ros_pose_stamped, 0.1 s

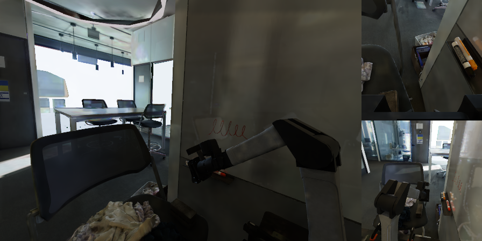R 459 -146 151, 77 -29 -57, -23 -96 17, 34. Camera 119 418 537, 62 -77 -15, -77 -63 5
pose: {position: {x: 0.4593, y: -0.1458, z: 0.1510}, orientation: {x: 0.885, y: -0.066, z: 0.443, w: 0.130}}
gripper: {position: 0.0343}

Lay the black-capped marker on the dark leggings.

pose: {position: {x: 0.4763, y: -0.1783, z: 0.1850}, orientation: {x: 0.891, y: -0.047, z: 0.441, w: 0.097}}
gripper: {position: 0.0350}
